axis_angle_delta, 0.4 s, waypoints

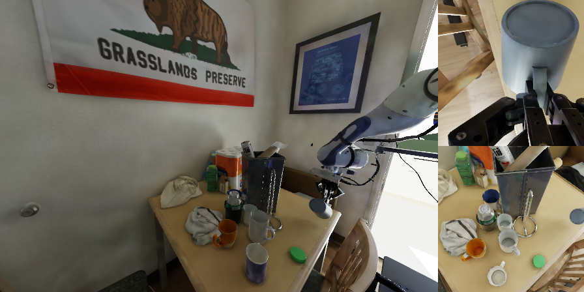R 425 -327 129, 2 6 -100, 97 -24 0, 13. Camera 255 565 571, 77 -60 -21, -61 -79 2

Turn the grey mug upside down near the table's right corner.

position: 1.1 -10.4 -3.8; rotation: 0.91 -0.30 -0.28 30.6; gripper: 0.0
